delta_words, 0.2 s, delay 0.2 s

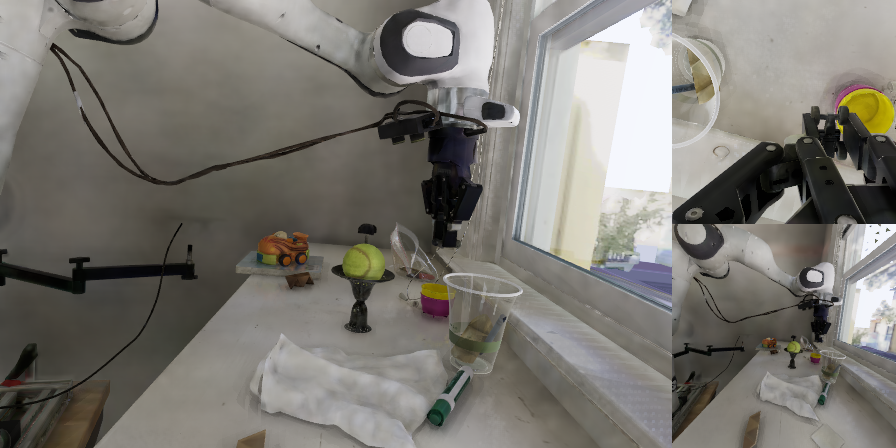R 176 96 635, 2 100 -2, -28 3 96, 24. Camera 240, 1 14 99, 100 -8 0

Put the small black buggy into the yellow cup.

R right 14 down 40 away 47 tipaway 1 cw 6 tipleft 1 close 24
